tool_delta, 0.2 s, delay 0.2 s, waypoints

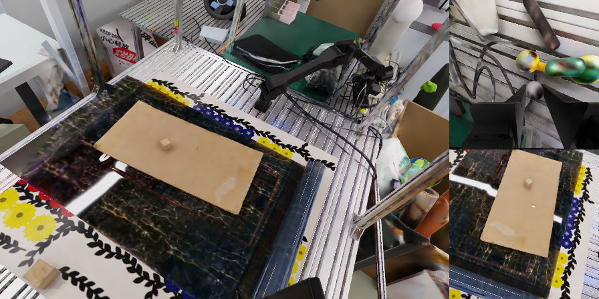R 811 823 1018, 20 96 20, -10 22 -97, 25. Camera 797, 11 79 60, 99 -13 0

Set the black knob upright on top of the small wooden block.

R502500472499501501493
